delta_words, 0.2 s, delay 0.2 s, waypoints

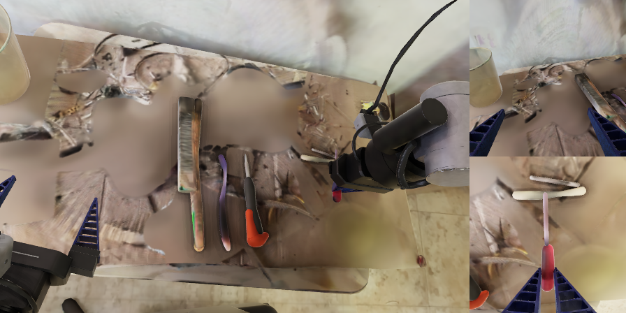R 363 613 157, 0 100 4, 100 0 -8, 16. L -123 491 96, 21 28 94, 97 2 -22, 103. Camera 694, 23 92 31, 97 -24 0

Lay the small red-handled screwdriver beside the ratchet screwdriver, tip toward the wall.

R left 43 down 6 near 41 ccw 1 close 16
